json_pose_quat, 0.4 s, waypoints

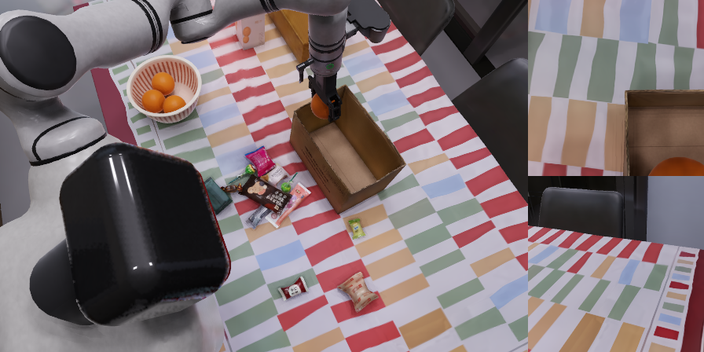R 335 -401 150, 74 35 -57, 41 -91 -2, 62. L 417 260 192, 16 -1 -99, 11 -99 3, 59. Camera 130 -93 829, 15 36 -92, 92 -38 0
{"right": {"position": [0.335, -0.401, 0.150], "rotation": [0.108, -0.868, -0.181, -0.449], "gripper": 0.062}, "left": {"position": [0.417, 0.260, 0.192], "rotation": [0.008, 0.995, 0.055, 0.078], "gripper": 0.059}}

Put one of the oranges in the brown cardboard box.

{"left": {"position": [0.458, 0.209, 0.099], "rotation": [0.014, 0.994, 0.050, 0.097], "gripper": 0.019}}
